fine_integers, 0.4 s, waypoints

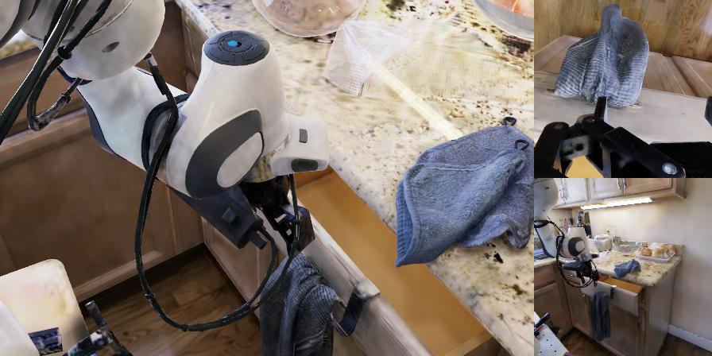R 408 135 -54, 13 0 -99, -27 96 -3, 88. Camera 114 -431 755, 30 60 -74, 89 -45 0
40789,13471,-5437,-4203,29805,-212,8760

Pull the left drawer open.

39356,21409,-4185,-7508,28378,-499,8360
